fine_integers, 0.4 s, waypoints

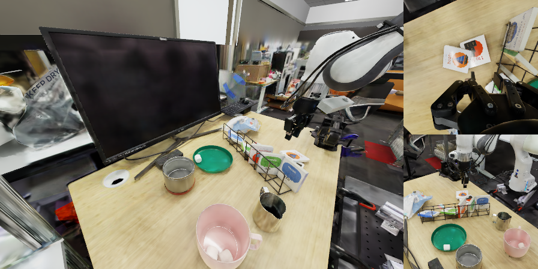R 420 -108 147, 2 -1 -100, 35 94 0, 46. Camera 356 515 444, 58 -63 -51, -73 -68 1
41990,-10798,14727,5609,30726,-59,4565

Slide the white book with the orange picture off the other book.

44515,-16660,11206,4781,31048,-89,5104
